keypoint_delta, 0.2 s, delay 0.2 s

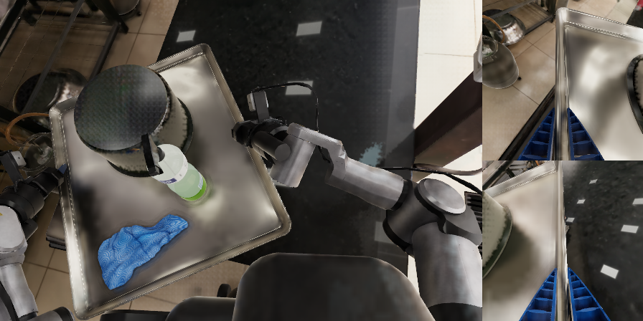R -97 737 369, -48 64 60, 88 34 35, 14. L -651 740 259, -11 66 74, 90 -24 36, 16. Camera 906, -13 94 33, 99 14 0

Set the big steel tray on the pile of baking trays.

R433511525502504494477495488 L448513477471505493501498501
